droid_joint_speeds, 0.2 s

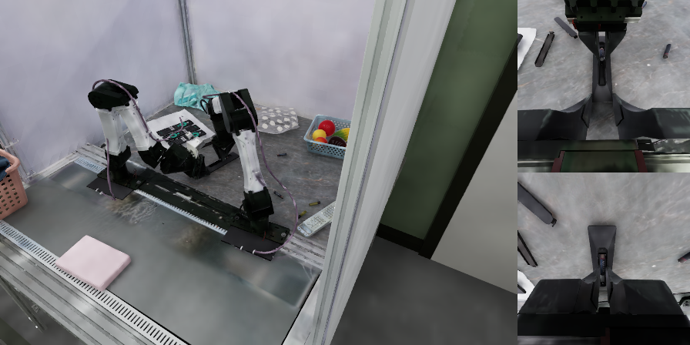R joints 49 121 91 -55 12 68, 274 -5 30, 21 -7 -98, -35 -94 0, 9. L joints -80 96 21 37 -52 -31, 178 31 19, 87 -33 -38, -36 -93 0, 44. Camera -712 -644 902, 70 33 -64, 43 -90 0

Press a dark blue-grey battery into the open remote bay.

[0.02, 0.02, 0.04, -0.04, 0.01, 0.02, 0.78, 0.00, 0.00, 0.00, 0.00, 0.00, 0.00, 1.00]
